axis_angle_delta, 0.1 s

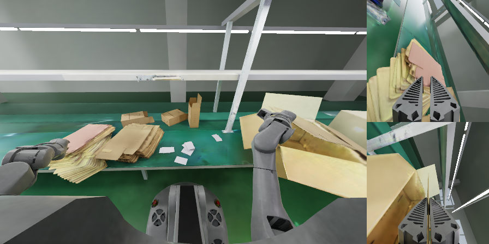R 301 -550 334, 66 -73 -17, -4 -26 96, 5. L 239 730 162, 69 55 -47, 60 -8 80, 23. Base. Head 0 30. Camera -236 26 609, 86 0 -51, 0 -100 0

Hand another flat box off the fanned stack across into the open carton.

right position: 1.0 -2.7 0.1; rotation: 0.27 0.01 -0.96 5.8; gripper: 0.0
left position: -0.4 2.5 -0.8; rotation: 0.36 0.40 0.84 3.6; gripper: 2.5
base: 0.0 0.0 0.0
head: 0.0 -0.1
